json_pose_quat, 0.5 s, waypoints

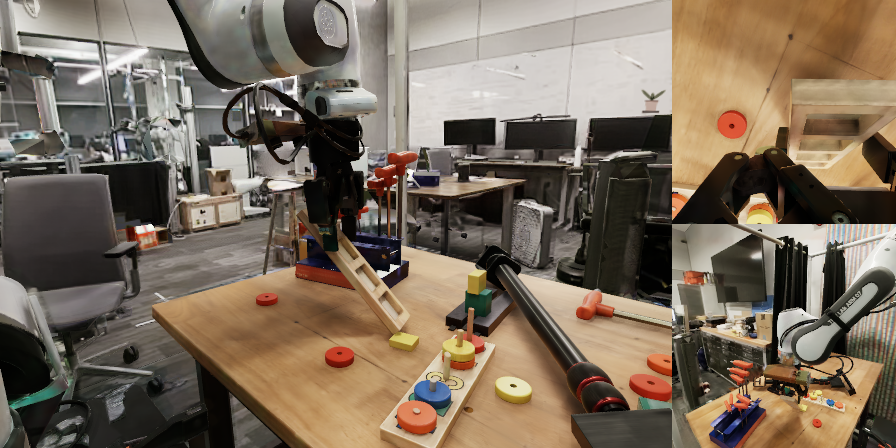R 441 132 127, 1 -3 -100, 91 41 0, 54. Camera 65 -308 277, 63 75 -21, 76 -65 -2
{"arm": {"position": [0.441, 0.132, 0.127], "rotation": [0.014, 0.545, 0.838, -0.009], "gripper": 0.054}}

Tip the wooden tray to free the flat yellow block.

{"arm": {"position": [0.409, 0.181, 0.065], "rotation": [0.259, 0.364, 0.889, -0.098], "gripper": 0.014}}
